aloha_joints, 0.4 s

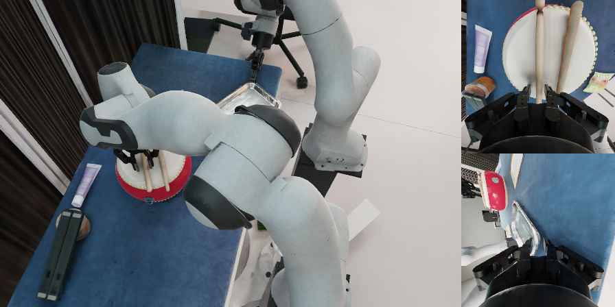R joints -19 38 -36 -122 46 93 -132, 303 -474 34, 1 81 -58, -1 -58 -81, 27. L joints 2 21 -29 -112 21 116 -23, 517 50 150, -13 23 -96, -86 -51 -1, 32. Camera 126 499 1139, 13 -48 -86, -96 -27 0
[0.041, 0.366, -0.503, -1.960, 0.367, 2.033, -0.410, 0.37, -0.330, 0.664, -0.622, -2.124, 0.805, 1.623, -2.300, 0.31]

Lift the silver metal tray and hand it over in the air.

[0.065, 0.286, -0.512, -1.921, 0.303, 1.924, -0.353, 0.37, -0.295, 0.640, -0.615, -2.188, 0.824, 1.690, -2.303, 0.31]
